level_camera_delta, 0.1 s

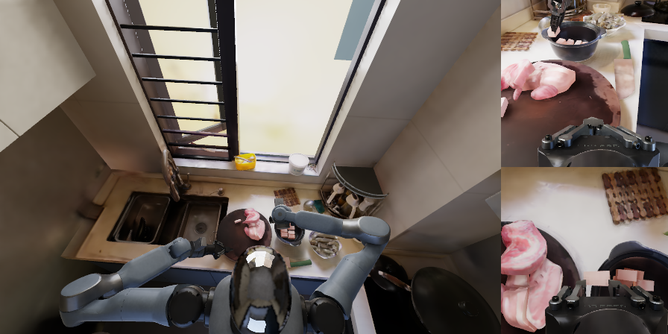R 171 1100 507, 4 94 33, 100 -5 4, 31. L -79 1123 351, 77 61 19, 24 0 -97, 0. Camera 1433, 1 76 64, 100 -2 0

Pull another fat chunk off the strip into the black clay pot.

R534500502500504499498 L501499498500500500500
